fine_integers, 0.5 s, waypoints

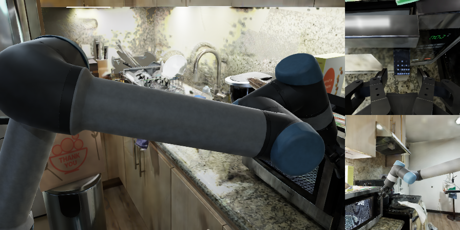R 787 14 227, 53 6 -85, 11 -99 0, 52. Camera 262 -442 580, 27 89 -36, 96 -29 0
78717,1372,22702,-29820,-1674,-8529,5151

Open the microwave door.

79617,1609,21607,-29835,-1683,-8500,5154
